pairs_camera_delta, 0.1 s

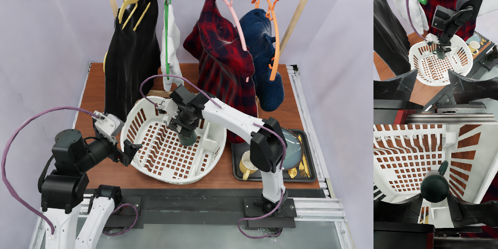R 3 15 952, -31 28 91, 35 -85 38, 67. L -182 38 708, 58 -50 64, 79 55 -28, 86. Camera 965, 1 -48 -88

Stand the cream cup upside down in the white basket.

R: position x=+0 y=+25 z=+4 rotation rx=-5.0 ry=-1.7 rz=-1.4 grip=-39 | L: position x=+0 y=+0 z=+0 grip=+1
